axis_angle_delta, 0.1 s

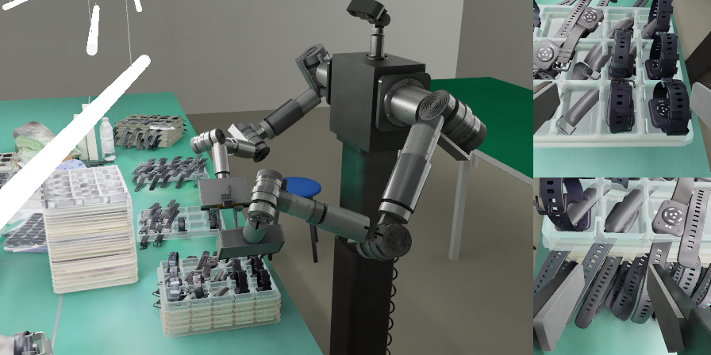R 500 64 150, 9 63 -78, 99 -12 2, 39. L 534 323 193, -8 -70 -71, -99 11 1, 80. Camera 936 1619 903, -32 -88 -34, -94 34 0

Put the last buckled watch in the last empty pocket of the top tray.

right position: 4.4 -12.2 -3.3; rotation: -0.20 0.60 -0.77 3.2; gripper: 3.8
left rotation: 0.51 0.71 0.49 0.1; gripper: 8.0
